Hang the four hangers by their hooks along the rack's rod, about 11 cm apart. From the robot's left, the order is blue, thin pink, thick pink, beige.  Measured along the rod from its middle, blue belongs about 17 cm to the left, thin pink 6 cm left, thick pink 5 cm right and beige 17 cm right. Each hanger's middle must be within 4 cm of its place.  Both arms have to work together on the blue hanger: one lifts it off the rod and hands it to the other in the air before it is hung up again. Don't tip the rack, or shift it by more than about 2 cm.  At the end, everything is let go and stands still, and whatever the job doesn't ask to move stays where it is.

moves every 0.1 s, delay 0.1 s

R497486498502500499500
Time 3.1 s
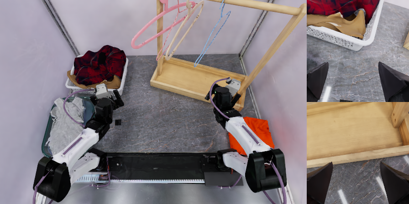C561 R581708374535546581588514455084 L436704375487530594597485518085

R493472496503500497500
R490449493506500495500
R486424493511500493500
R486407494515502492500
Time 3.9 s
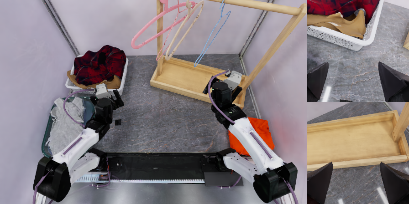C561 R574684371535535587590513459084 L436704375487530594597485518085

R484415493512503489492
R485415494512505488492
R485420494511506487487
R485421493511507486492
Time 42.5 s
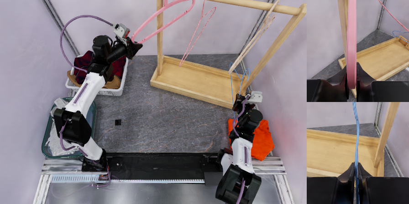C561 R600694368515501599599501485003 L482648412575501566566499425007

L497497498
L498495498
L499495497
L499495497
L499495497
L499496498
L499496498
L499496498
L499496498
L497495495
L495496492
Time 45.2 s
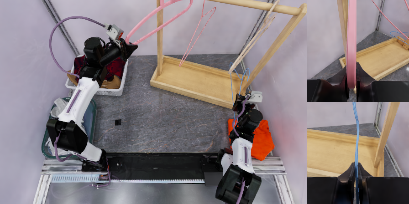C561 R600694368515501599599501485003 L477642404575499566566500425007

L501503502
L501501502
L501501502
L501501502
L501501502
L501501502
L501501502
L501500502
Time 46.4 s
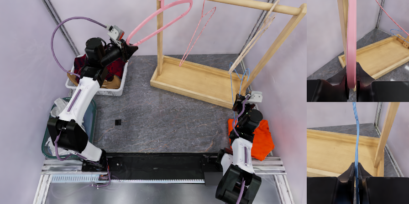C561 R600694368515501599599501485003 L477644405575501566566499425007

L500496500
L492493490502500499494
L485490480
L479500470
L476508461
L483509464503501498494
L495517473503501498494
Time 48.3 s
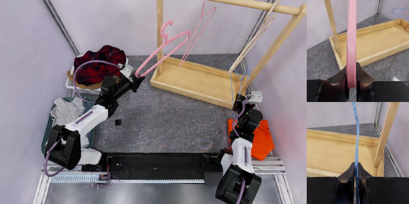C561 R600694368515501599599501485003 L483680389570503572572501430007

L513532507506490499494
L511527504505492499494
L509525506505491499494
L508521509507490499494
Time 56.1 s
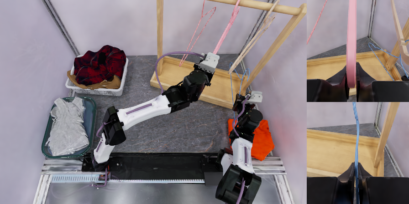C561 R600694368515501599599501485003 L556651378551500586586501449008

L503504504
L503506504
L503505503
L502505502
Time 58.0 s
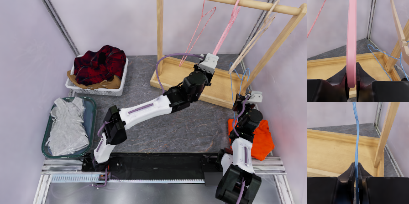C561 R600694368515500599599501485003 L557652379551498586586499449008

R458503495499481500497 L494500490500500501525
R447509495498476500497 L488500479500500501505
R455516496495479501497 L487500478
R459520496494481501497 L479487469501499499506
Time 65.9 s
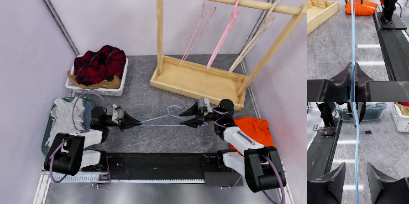C561 R525697336400501501501501600038 L478706336600500499499500400004

hold
hold
hold
R500485499500500500511
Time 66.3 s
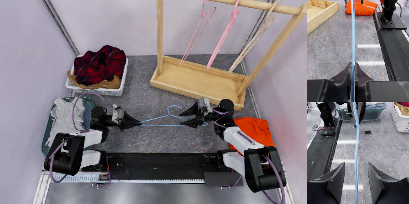C561 R525697336400501501501500600039 L478706336600500499499500400004

R500470499499500500511
R500459499499500500517
R500458499497500499510
R501479498492500499507 L498498505501495500498
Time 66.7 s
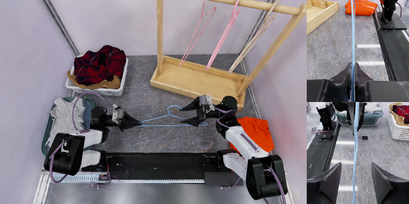C561 R524686337400500501501492600056 L478706336600500499499500400004

R501497497489500498500 L496498510501490499498
R501509497490500498500 L493499519500482499498
R501509497491500499500 L490502526499476499498
R501505498494500499500 L488504530498471499498
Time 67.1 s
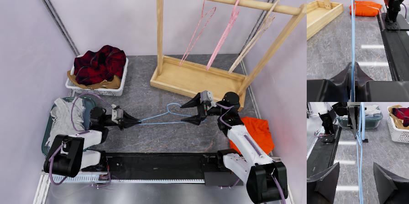C561 R524682337400500500500496600059 L477705338600499506506502400004

R501504498496500500500 L487502534498469499498
R501504499496501500500 L487500537498468499498
R500503499497501500500 L488500539497467499498
R500503499 L493498540496467499498
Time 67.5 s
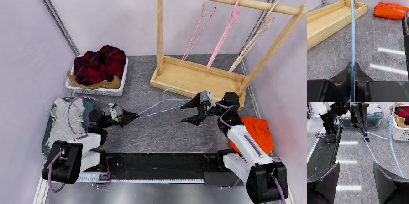C561 R524682336400501500500498600059 L474704347595498531531504405004

R500503499 L498496541495467499498
R501502499 L503489545496467499498
R500503499 L504480551498465500498
R500503499 L500479543500472499498
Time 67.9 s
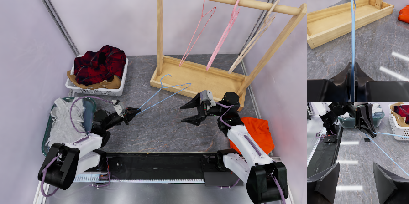C561 R524682336400501500500500600059 L477703356584501554554500416004

R500503500 L500477541500474499498
R500502501 L500477539499475500498
R500500501 L506472539499476500498
L509459530501481499498
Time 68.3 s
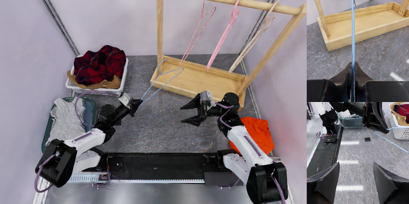C561 R525683336400501501501500600059 L479697367571503570570501429004

L506456523502483499498
L505454517501485499498
L502464510501488499498
L502459505502490499498
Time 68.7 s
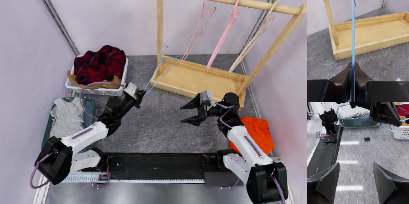C561 R525683336400501501501500600059 L484686373562503579579501438004

L502457500502491499498
L505449497502492498498
L504453498503494498498
L502453498503494498498
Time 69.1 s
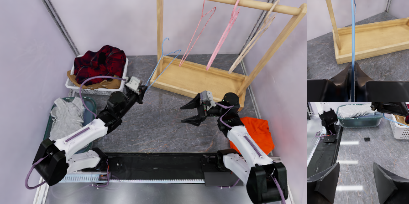C561 R525683336400501501501500600059 L487673373557503582582502443004

L502455499502494499498
L505451498502495499498
L504457499503496498498
L503458502502496498498
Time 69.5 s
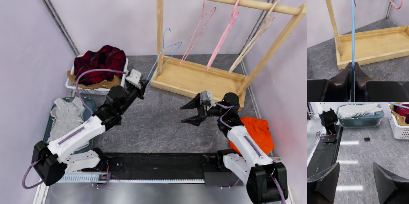C561 R525683336400501501501500600059 L488663372555503583583502445004

L503461505501496500498
L505455506
L504462504
L503463504
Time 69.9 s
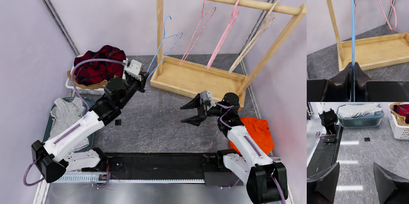C561 R525683336400501501501500600059 L490648374553501585585502447004

L503464505
L505460507
L507456513
L509458518
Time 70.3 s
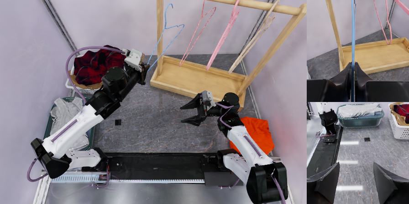C561 R525683336400501501501500600059 L491638375553502585585503447004

L509467518
L513476526
L515482531
L513485526
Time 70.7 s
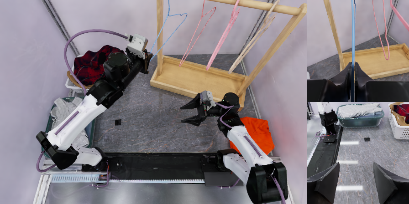C561 R525683336400501501501500600059 L494630381552503585585503448004

L515490526
L515494525
L516494528503501497498
L517498530504501497498
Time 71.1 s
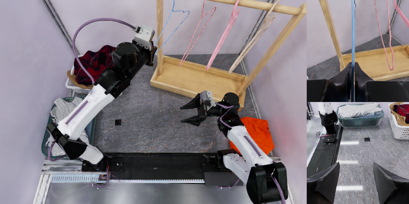C561 R525683336400501501501500600059 L499630389552506585585503448004

L512497521504501496498
L510497515505501495498
L508493511507501494498
L507493511508500493498
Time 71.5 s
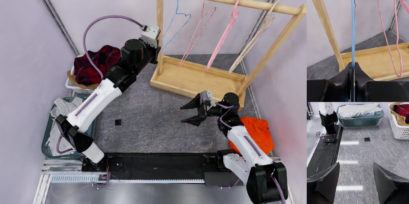C561 R525683336400501501501500600059 L503636396552509585585504447004

L505496510506500494497
L504502509505500496498
L504502508504500496498
L504503507504500496498
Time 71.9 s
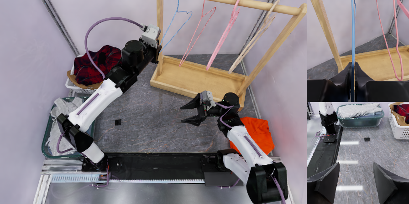C561 R525683336400501501501500600059 L504637397552506585585503448004

L503503506504500496498
L503502506505500496498
L502502505504500496498
L502503504504500497498
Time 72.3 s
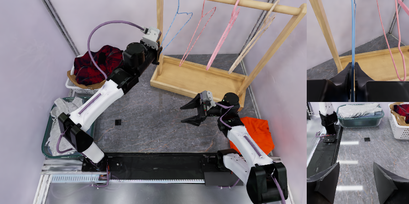C561 R525683336400501501501500600059 L505640398552505585585503448004

L501502503503500497497
L500501502502500498498
hold
hold
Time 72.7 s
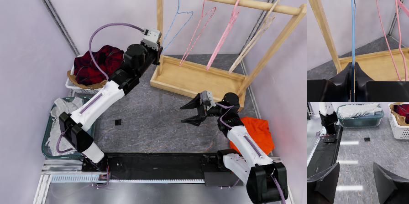C561 R525683336400501501501500600059 L505640398552503585585503448004

hold
hold
hold
hold
hold
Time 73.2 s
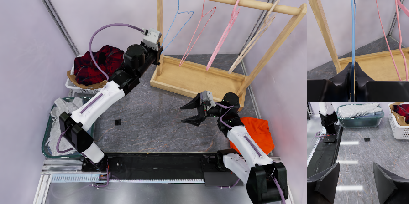C561 R525683336400501501501500600059 L505641399553502585585502447004

hold
hold
hold
L499498500501499499529
L499498500501499499530
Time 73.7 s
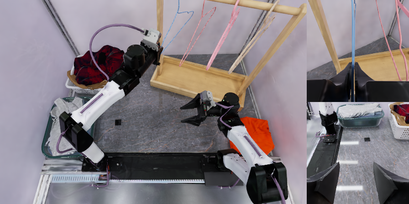C561 R525683336400501501501500600059 L505641399553502585585502447005

L499498500501499499525
L499495500
L499494499
L499495499
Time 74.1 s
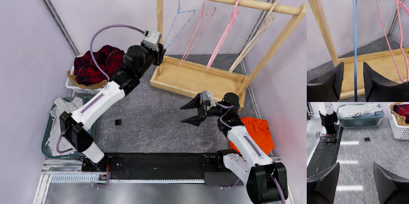C561 R525683336400501501501500600059 L505642399553502585585502447032

L500496499
L494496490
L489496481
L482495469499500501510
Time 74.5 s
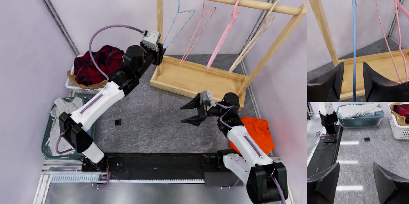C561 R525683336400501501501500600059 L504641398553501585585502447032

L479492462500500500510
L481494466499500501507
L486502469498500502507
L492509475496501503506
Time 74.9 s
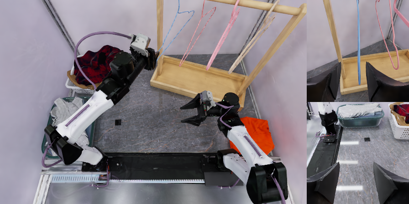C561 R525683336400501501501500600059 L496634387552496585585501448042

L495518480494500505505
L496519483494500505500
L497517486495500505500
L498516488495500505500
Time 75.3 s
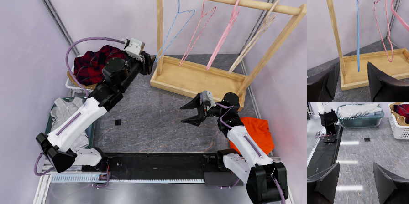C561 R525683336400501501501500600059 L492633381552496585585501448047

L500515490495501504500
L501515492495501504500
L501516492495501504500
L502516492495501505500
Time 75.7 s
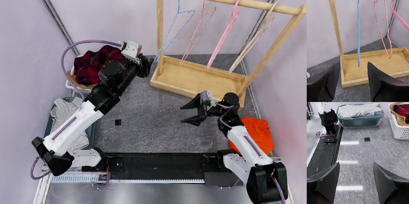C561 R525683336400501501501500600059 L490632377552496585586501448047

L502515492496501504500
L504515495496501504500
L505516498496500504500
L506515500496500504500
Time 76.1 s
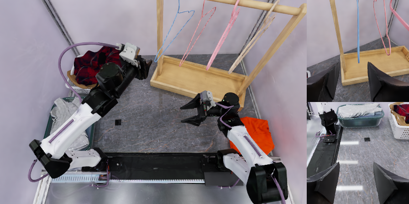C561 R525683336400501501501500600059 L489632375552496585586501448047

L507515500495501504500
L507515500495501504500
L506514501496501504500
L505511502497500503500
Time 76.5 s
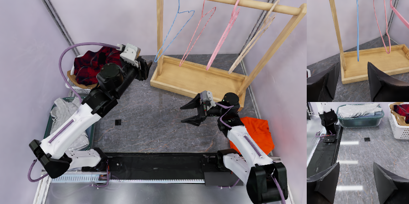C561 R525683336400501501501500600059 L489634375552498585585502448047

L504507503
L502504502
hold
L499496500
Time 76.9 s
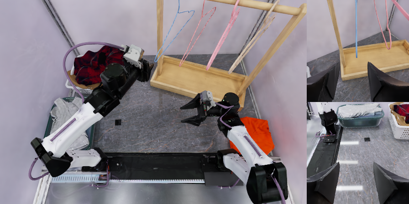C561 R525683336400501501501500600059 L490637375552502585585503448047

L499495500
L499495500
L499495500
L499496500
L499496500
L500496500
L500496500
L499496500
L499496499
L499496500
L500496500
L500496499
L499496500
L499497500
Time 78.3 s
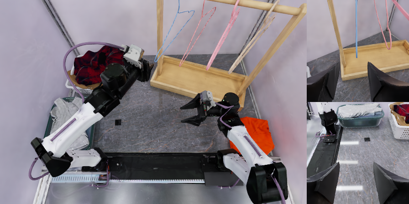C561 R525683336400501501501500600059 L490637376552502585585503448047

L500497499
L500498499
L500498499
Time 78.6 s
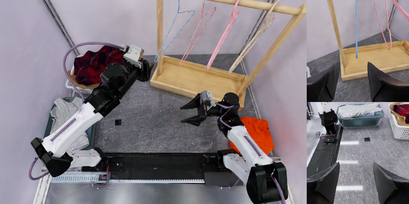C561 R525683336400501501501500600059 L490637376552502585585502448047

done
